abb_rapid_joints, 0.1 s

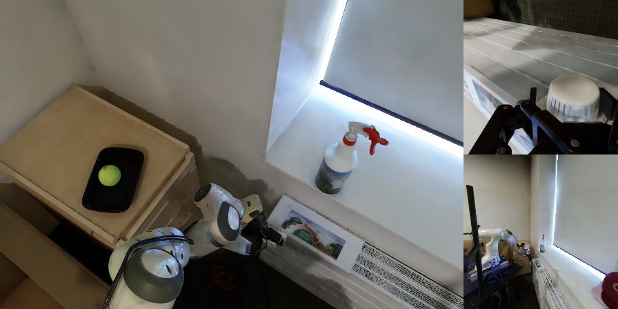R joints 39 93 -44 -90 29 140 34, 505 -192 -166, -28 -62 -73, 51 55 -66, 78. Camera 150 6 1024, 51 -8 -85, -15 -99 0
MoveAbsJ [39.4,93.4,-43.7,-90.4,28.8,139.9,33.9], vmax, fine, tool0;
g_MoveTo 77.6;

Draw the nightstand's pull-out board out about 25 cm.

MoveAbsJ [44.0,81.2,-42.5,-99.5,27.9,139.7,29.5], vmax, fine, tool0;
g_MoveTo 77.7;
